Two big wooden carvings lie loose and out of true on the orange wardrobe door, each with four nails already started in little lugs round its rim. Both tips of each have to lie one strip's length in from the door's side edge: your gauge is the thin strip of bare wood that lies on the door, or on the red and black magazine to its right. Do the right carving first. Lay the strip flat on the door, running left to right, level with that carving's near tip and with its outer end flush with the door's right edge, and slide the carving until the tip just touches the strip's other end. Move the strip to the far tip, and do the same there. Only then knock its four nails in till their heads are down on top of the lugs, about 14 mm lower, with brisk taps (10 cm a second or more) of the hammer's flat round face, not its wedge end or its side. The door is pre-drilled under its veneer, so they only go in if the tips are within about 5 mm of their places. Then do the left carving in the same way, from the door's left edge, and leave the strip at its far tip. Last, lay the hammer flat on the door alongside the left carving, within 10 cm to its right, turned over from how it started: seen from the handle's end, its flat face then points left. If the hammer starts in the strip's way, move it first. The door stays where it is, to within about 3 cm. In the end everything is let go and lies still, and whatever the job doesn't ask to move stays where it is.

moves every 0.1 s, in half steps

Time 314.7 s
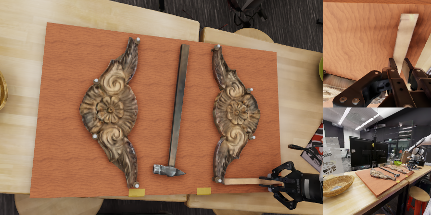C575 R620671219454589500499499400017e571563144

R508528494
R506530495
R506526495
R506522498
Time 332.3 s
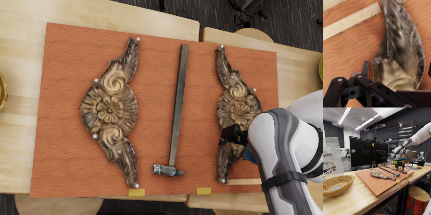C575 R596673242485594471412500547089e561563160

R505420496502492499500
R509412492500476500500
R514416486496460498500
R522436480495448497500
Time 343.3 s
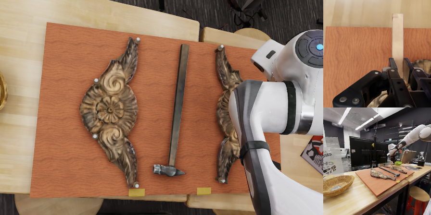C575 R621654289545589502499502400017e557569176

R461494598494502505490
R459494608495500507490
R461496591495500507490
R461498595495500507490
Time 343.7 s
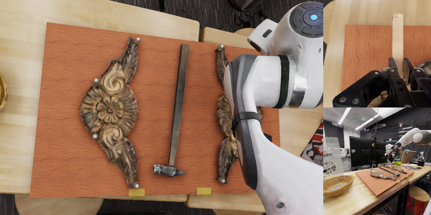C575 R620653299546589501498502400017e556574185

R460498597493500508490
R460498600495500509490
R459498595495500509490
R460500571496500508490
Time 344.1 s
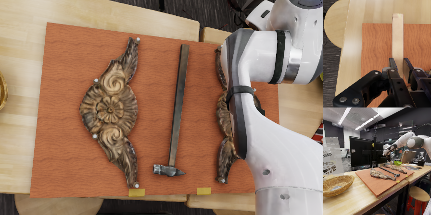C575 R619653311546589500498501400017e556582196

R461508560496500508490
R459512551496498508490
R458514547495498509490
R457514542496498511490
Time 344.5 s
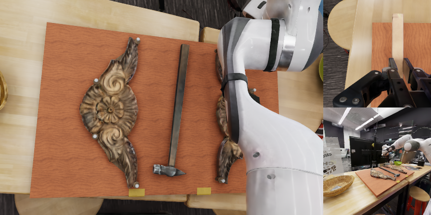C575 R619655317546589500497501400017e557587201

R456514538496498511490
R456512535498498510490
R457510532498498510490
R456510531498498510490
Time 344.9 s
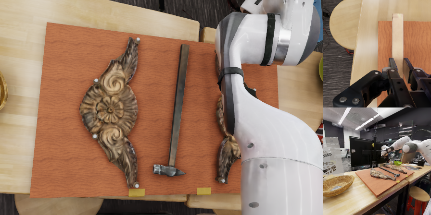C575 R619657320547588500498501400017e557591204

R456508528496500511490
R456506522496500511490
R455504518496500511490
R456502515499498511490
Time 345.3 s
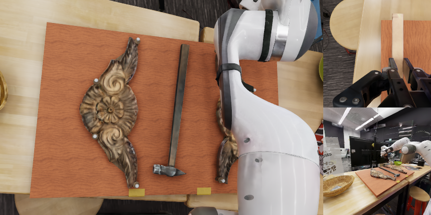C575 R619658322547588499497500400017e558593206

R456502512499498511490
R455500511499498511490
R455500511499498511490
R464498509498498510490
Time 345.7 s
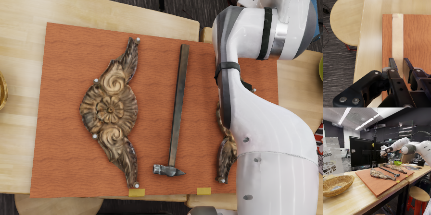C575 R616658323545590499497500400017e557594206

R477498506497498505490
R491500505
hold
hold
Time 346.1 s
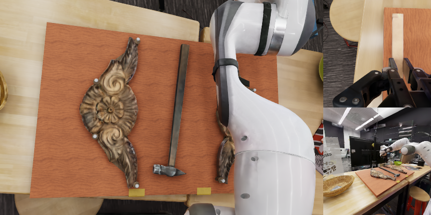C575 R613658324542591498498499400017e557595207

hold
hold
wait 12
R525512495
R550524495
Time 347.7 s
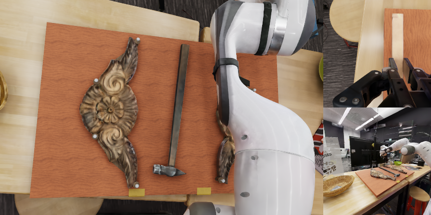C575 R613658324542591498498499400017e558596208

R575536494503500500490
R586544498
R568540504
R539544507
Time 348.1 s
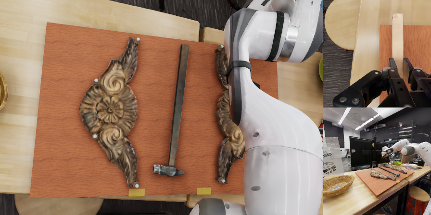C575 R625662321542590497497498400017e562597208

R514548511
R501540514
R497538513
R497536513
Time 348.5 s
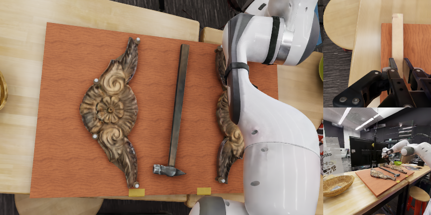C575 R625667321542591497498498400017e562598209

R499528511
R495526509
R492524509
R489522509
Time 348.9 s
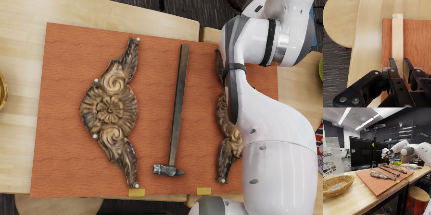C575 R624670322542591497499498400017e562598209

R492522509506502498490
R496522508506502498490
R499522508506502498490
R501524507
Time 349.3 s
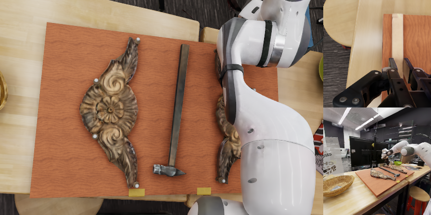C575 R623672322541591498499498400017e562598209

R501520507505502496490
R502516509505502496490
R502514509
R502514509
R502514509
R502514509
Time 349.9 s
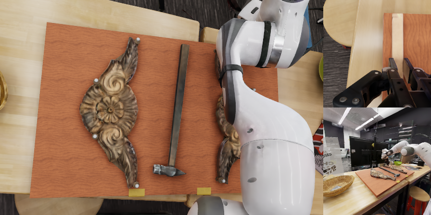C575 R623672322541591498498499400017e562598209

R502514506
R503512503
R503508500
R503508497
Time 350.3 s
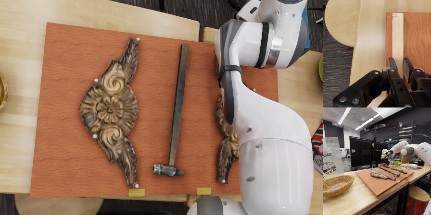C575 R623673323542591499498500400017e561598209

R503508497
R503508497
R500500497
R499492498
R503492497
R506494498
R507494497
R507494497
R507494497
R507494497
R507494497
R507494497
R507494497
R505494496
R503494497
R500496497
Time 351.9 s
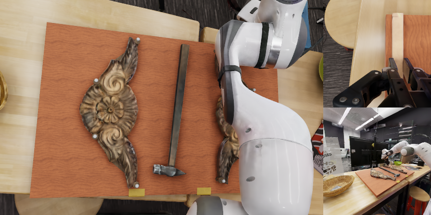C575 R624673323543590499498500400017e561598209

R499496498
R499496498
R497496500
R497496500
R497496500
R497496500
R497496500
R497496500
R497496500
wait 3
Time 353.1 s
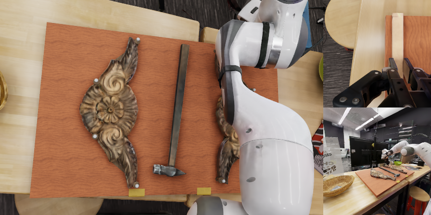C575 R624672323543590499498500400017e561598209

hold
hold
hold
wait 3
R500502500500500500516
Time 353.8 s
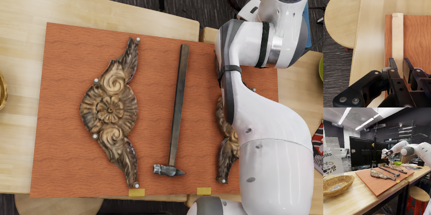C575 R623672323543590499498500400017e561598209

R500500500500500500516
R500500500500500500516
R500500500500500500508
R495460497
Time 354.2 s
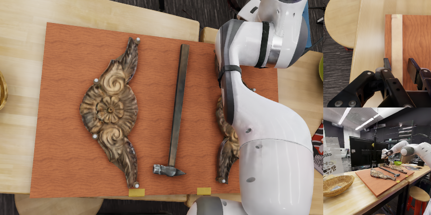C575 R623672323543590499498500400033e561598209

R488420494500500503500
R461406483499500506500
R435406473501498507500
R416440463500496510500
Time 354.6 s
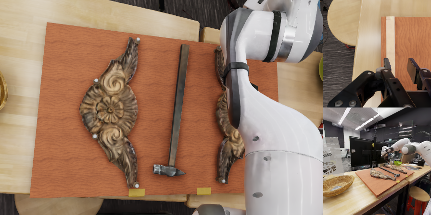C575 R618659322541591499497501400033e560594206

R406474457499496508500
R410498449499498508500
R412510445498500507500
R412510442498500507500
